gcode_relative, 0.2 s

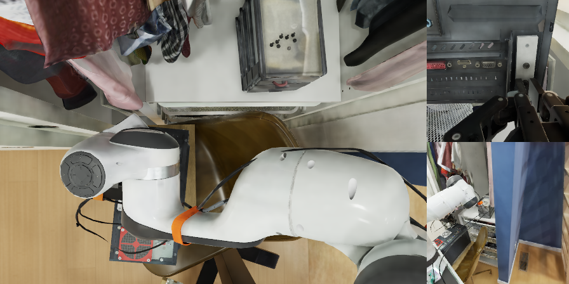R 343 460 -76, 18 5 -98, -28 96 0, 13. Camera 372 317 731, 5 -7 -100, 37 -93 8

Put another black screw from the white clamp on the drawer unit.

G91 G1 X0.5 Y0.2 Z-0.4 A0.0 B-0.2 C-0.1 S11.6
